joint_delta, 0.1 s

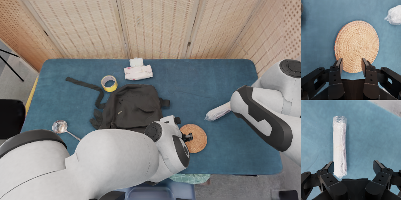R joints -11 4 -2 -130 -9 139 5, 532 -389 199, 7 -12 -99, -84 -55 1, 79. L joints -10 23 -40 -137 -74 181 -30, 378 -137 70, 12 -46 -88, 22 -85 47, 38. Camera 216 2 888, 41 5 -91, 10 -99 -1

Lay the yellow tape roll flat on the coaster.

R500500500500500500500501 L430364624426714389275500
